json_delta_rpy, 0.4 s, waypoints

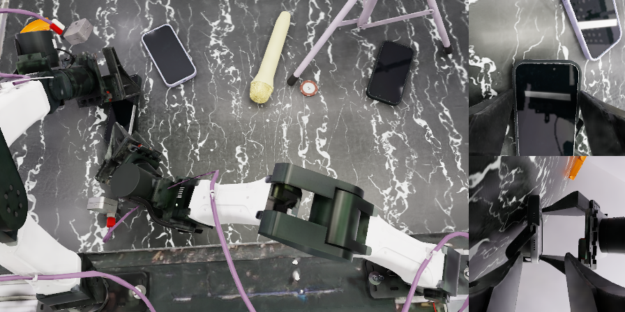R 299 247 48, 69 60 -39, 6 49 87, 47. L 407 262 37, 54 -46 -70, -11 -87 48, 75. Camera -5 35 798, 32 -1 -95, -5 -100 -1

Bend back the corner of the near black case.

{"right": {"position": {"x": 6.2, "y": -1.0, "z": -7.3}, "rotation": {"roll": 2.0, "pitch": 5.2, "yaw": 11.3}, "grip": 0.21}, "left": {"position": {"x": 1.1, "y": -1.0, "z": -3.0}, "rotation": {"roll": 0.0, "pitch": 0.2, "yaw": 0.0}, "grip": 0.38}}
